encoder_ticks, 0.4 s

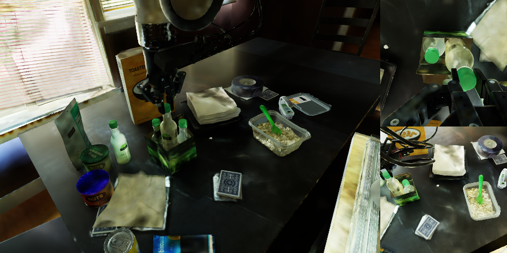R joints -33 24 48 -119 -24 132 42, 569 131 232, 0 1 -100, 21 98 1, 24. Camera 203 501 549, 49 -63 -60, -81 -58 -5
1673,2319,2590,698,1780,3555,2521,24

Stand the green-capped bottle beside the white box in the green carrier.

1739,2405,2512,691,1689,3632,2598,0
